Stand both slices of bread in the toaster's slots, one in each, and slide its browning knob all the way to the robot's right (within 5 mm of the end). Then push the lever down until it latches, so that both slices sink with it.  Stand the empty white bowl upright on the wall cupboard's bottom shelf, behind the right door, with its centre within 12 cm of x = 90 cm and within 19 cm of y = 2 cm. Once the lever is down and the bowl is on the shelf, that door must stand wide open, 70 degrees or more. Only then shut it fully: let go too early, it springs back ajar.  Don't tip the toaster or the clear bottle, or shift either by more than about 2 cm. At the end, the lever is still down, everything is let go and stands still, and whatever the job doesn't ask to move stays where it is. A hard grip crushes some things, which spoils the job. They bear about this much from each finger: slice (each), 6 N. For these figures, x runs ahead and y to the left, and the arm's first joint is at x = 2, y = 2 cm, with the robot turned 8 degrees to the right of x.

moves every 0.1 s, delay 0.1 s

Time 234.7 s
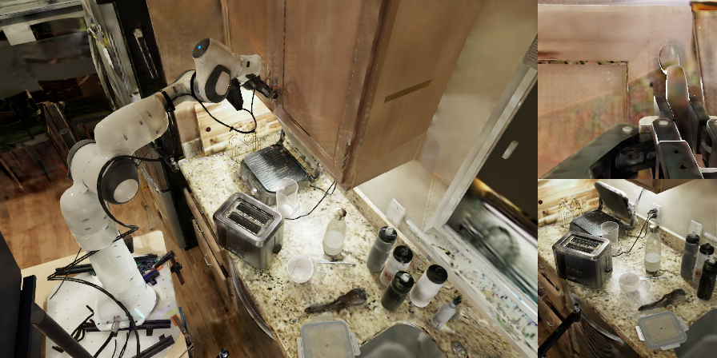C548 R504685523562570535450500587016e390665409

R461501468498488503490
R451501458498487503490
R445501451497486503490
R453501457498490502490
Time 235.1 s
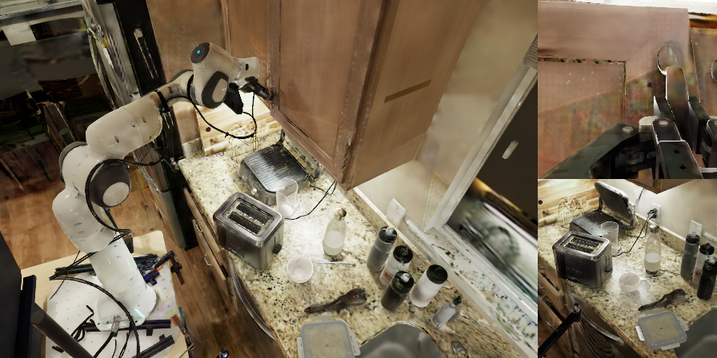C548 R499685519556572542440500580016e385664404

R455501455498490502490
R457500454498490502490
R458500452499488503490
R467500461499491503490
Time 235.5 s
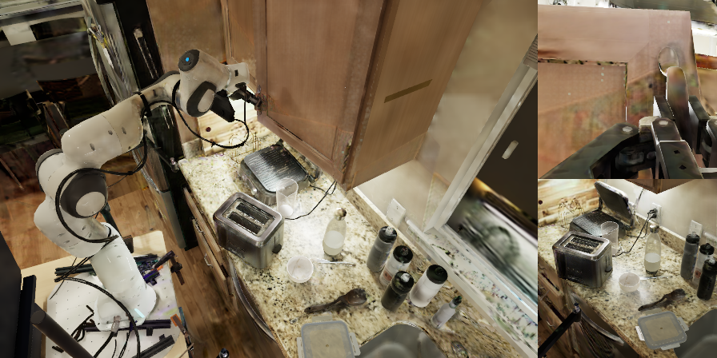C548 R488685510550573546431501572016e375662395

R469500460500491503490
R470500459500490502490
R469500456500488503490
R475500463500491503490
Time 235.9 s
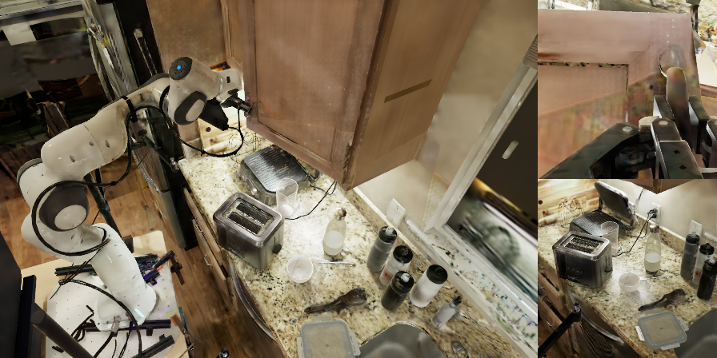C548 R480685500544575550424502564016e367663386

R475500459500490503490
R475499456500489503490
R473499450499487503490
R478499459500490502490
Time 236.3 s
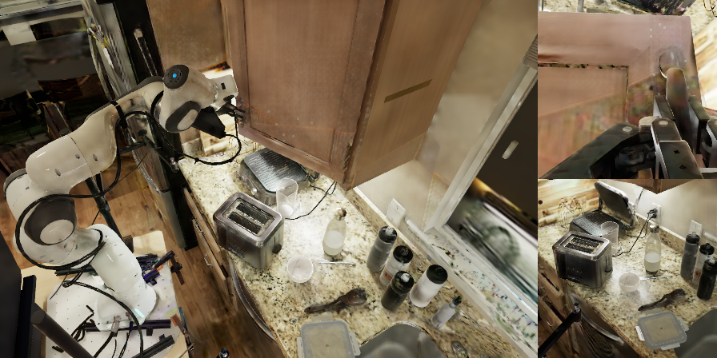C548 R474685493538576552418502557016e363664380

R479499457500490502490
R481499455500489502490
R479499450500487503490
R484499460501490502490
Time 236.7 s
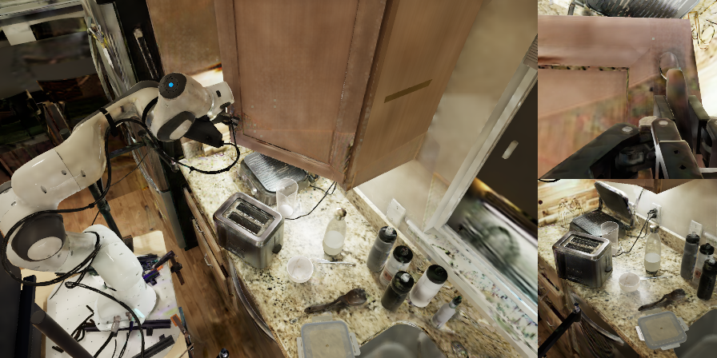C548 R467685480530578554411502546016e358667371

R486499458501490502490
R488498460501490502490
R488498461501490502490
R490498464501491502490
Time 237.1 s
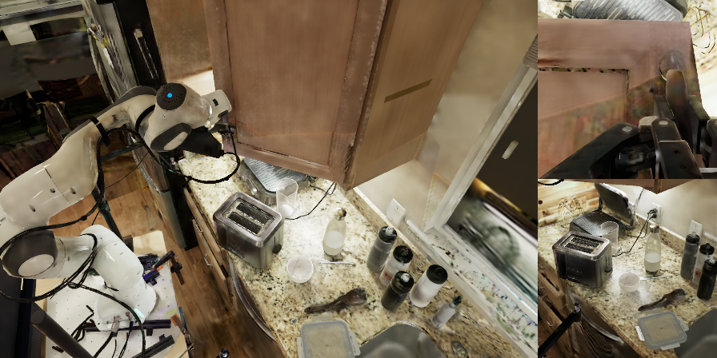C548 R463686469523580556407502535016e356669364

R492498473502494502490
R494498478502495502490
R495498481502496502490
R496498483502496502490
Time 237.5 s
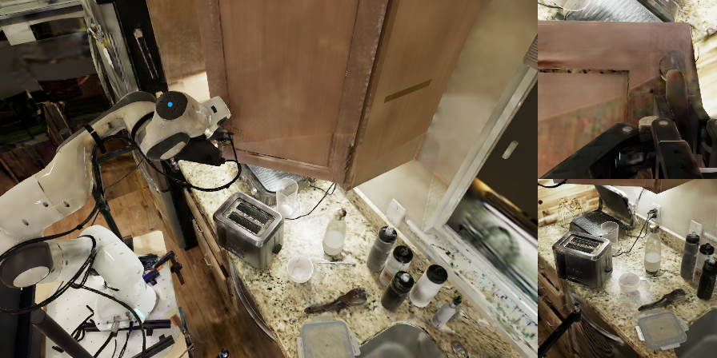C548 R461686461519580557404502528016e354672359

R496498485502496502490
R496498486502497502490
R497498489501498502490
R497498489501498502490
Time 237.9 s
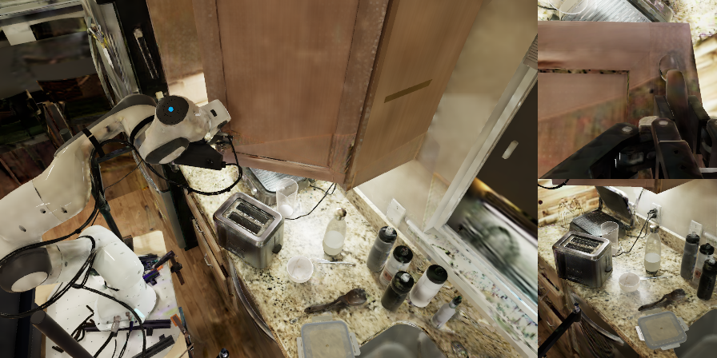C548 R460686457516580557403502525016e354673357

R497498489501497502490
R497498489501498502490
R497498491501498502490
R498498494
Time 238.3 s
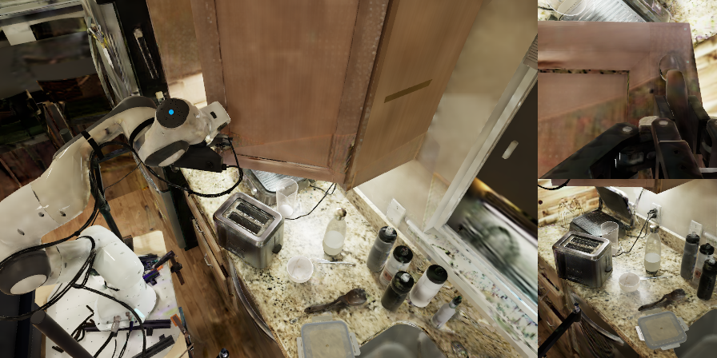C548 R460686455515580558403502523016e354673357

R498498496
R498498497
R498498497
R498498497
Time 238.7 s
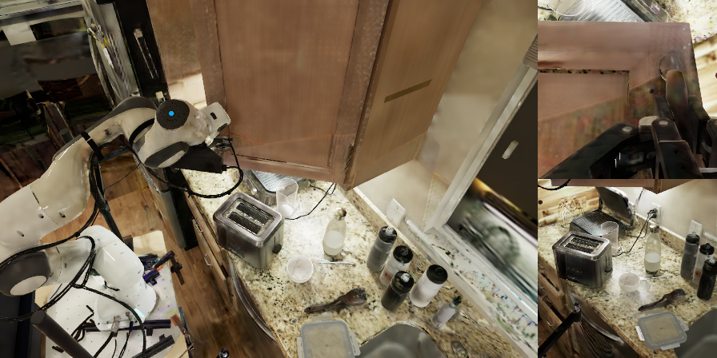C548 R460686455515580558403502522016e354673356

R498498498
R498498499
R499498500
R499498501
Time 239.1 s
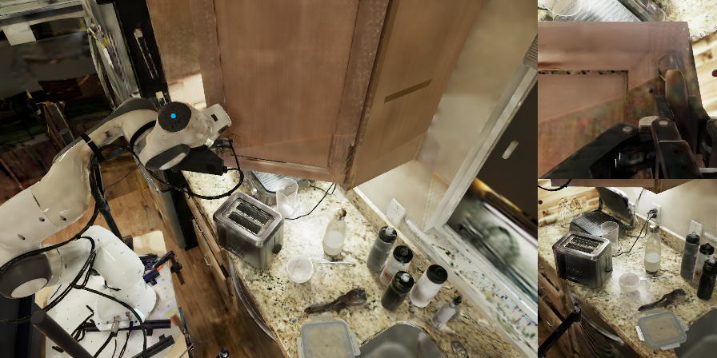C548 R459686454513580559402500522016e354674355

R499498501
R499498501
R499498501
R499498501
R499498502
R499498502500501500524
R499498502500501500524
R499498502500501500524
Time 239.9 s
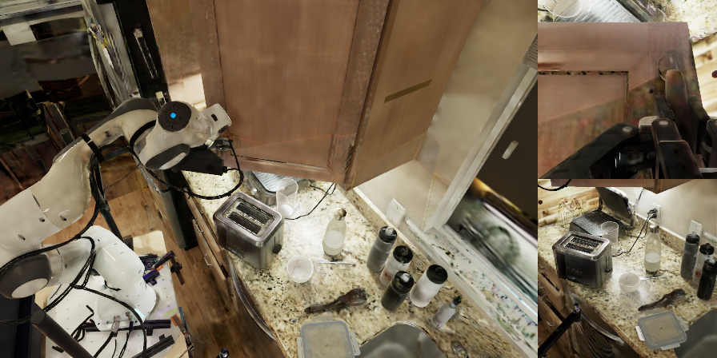C548 R459686454513580558402500522016e354674355

R499502501500500500516
R499507500499500501508
R500509500
R500508500
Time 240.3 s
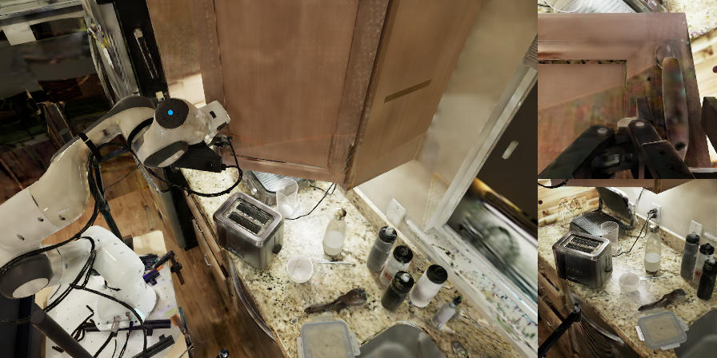C548 R459683454514580559403500522040e355674355

R501507500
R501506500
R501504499
R502502499
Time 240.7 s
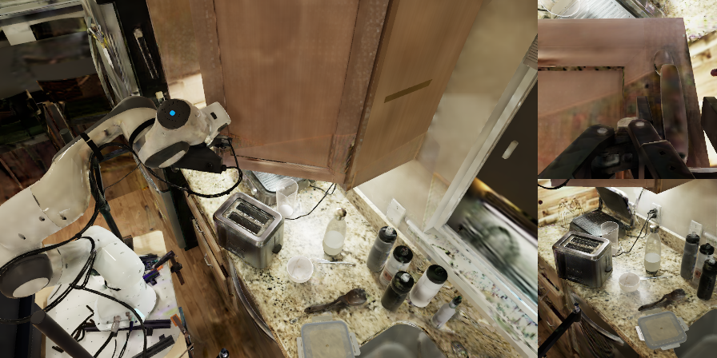C548 R459685454513580558402500522040e355674355

R502500499
R497492487
R491485475501503499500
R481482472500508500500
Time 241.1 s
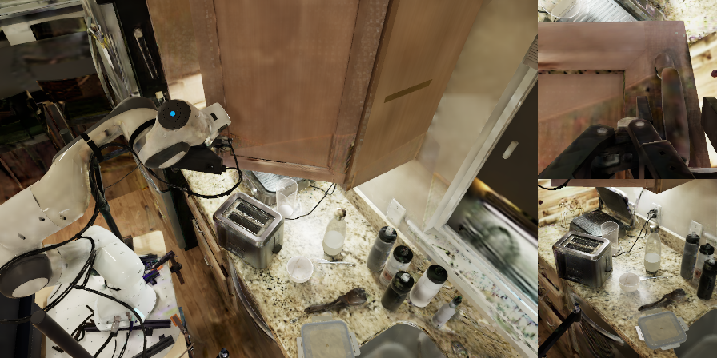C548 R459685453513580558403499523040e354674355

R472480473499513500500
R462486488496524501480
R456494502494532502480
R456503515492538503482
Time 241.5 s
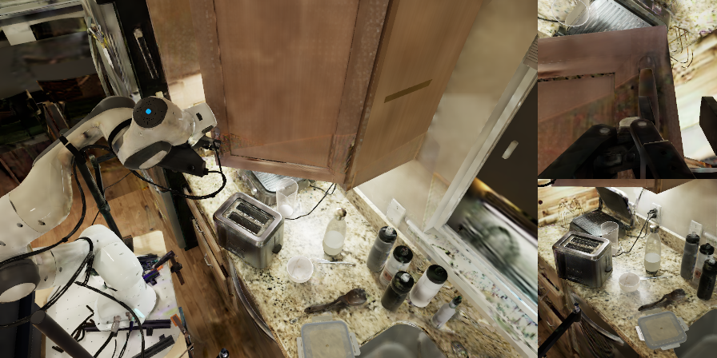C548 R452679448521581556407498537033e345677355

R460509521492541503492
R475512530493542502500
R487512536495543502500
R504512548497542501480
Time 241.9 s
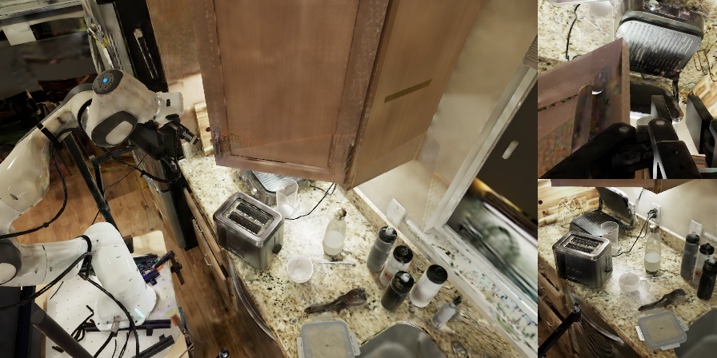C548 R440681458536585538429499571019e333679365

R518510558498541501480
R532507561499540500482
R540504560499539501492
R551501547500537501500
